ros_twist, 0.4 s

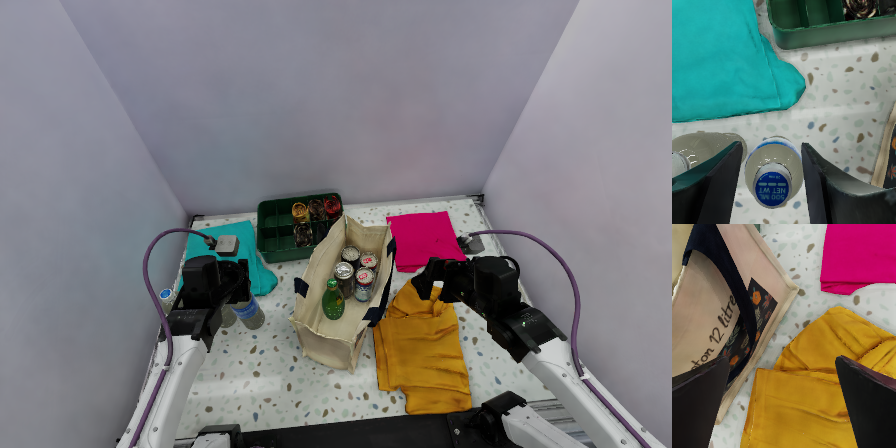R 300 -197 231, 83 28 -48, 14 -94 -32, 85. L 350 283 207, 81 -7 -59, -9 -100 0, 47. Camera -42 51 901, 62 -4 -78, -9 -100 -2

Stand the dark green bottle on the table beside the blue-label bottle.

right_twist: {linear: {x: 0.000, y: 0.000, z: 0.000}, angular: {x: 0.00, y: 0.00, z: 0.00}}
right_gripper: {position: 0.085}
left_twist: {linear: {x: -0.018, y: -0.009, z: 0.080}, angular: {x: 0.00, y: 0.01, z: 0.00}}
left_gripper: {position: 0.050}
